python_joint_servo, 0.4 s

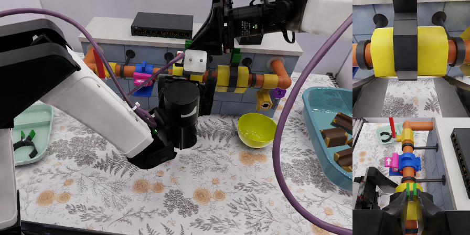R joints 23 106 93 -18 -64 -29, 375 14 273, -1 97 -23, 100 1 2, 14. L joints -57 109 48 65 -58 4, 365 18 163, 100 2 3, 2 -100 -1, 69. Camera -113 2 519, 72 5 -69, 11 -99 4
right.servo_j([0.403, 1.848, 1.621, -0.306, -1.117, -0.507])
right.gripper.move(0.014)
left.servo_j([-0.989, 1.902, 0.835, 1.130, -1.006, 0.071])
left.gripper.move(0.069)

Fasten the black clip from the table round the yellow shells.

right.servo_j([0.400, 1.876, 1.613, -0.302, -1.143, -0.500])
right.gripper.move(0.000)
left.servo_j([-0.989, 1.892, 0.836, 1.128, -1.003, 0.072])
left.gripper.move(0.029)
